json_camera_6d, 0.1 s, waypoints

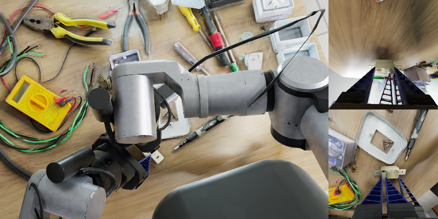R -59 56 1076, 0 19 98, 69 71 -14, 10. L -56 83 1088, 36 -18 92, -69 -71 13, 56. Camera 1119, 0 -18 -98
{"right": {"position": [-0.059, 0.056, 1.076], "rotation": [0.723, -0.679, 0.127, 0.691, 0.710, -0.135], "gripper": 0.010}, "left": {"position": [-0.056, 0.083, 1.088], "rotation": [-0.627, 0.679, 0.382, -0.692, -0.711, 0.127], "gripper": 0.056}}

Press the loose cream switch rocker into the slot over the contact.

{"right": {"position": [-0.057, 0.055, 1.080], "rotation": [0.722, -0.680, 0.127, 0.692, 0.710, -0.134], "gripper": 0.000}, "left": {"position": [-0.057, 0.084, 1.087], "rotation": [-0.625, 0.681, 0.382, -0.694, -0.709, 0.129], "gripper": 0.016}}
